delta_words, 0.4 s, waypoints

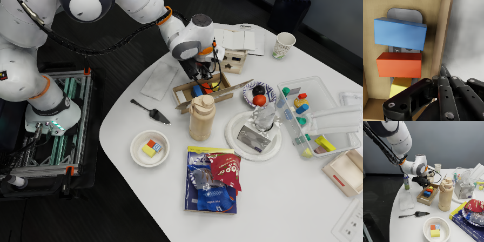R 105 891 699, 9 99 4, -44 1 90, 1. Camera 918, 0 88 47, 100 0 0

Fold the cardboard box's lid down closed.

R left 3 up 1 away 1 ccw 1 close 1
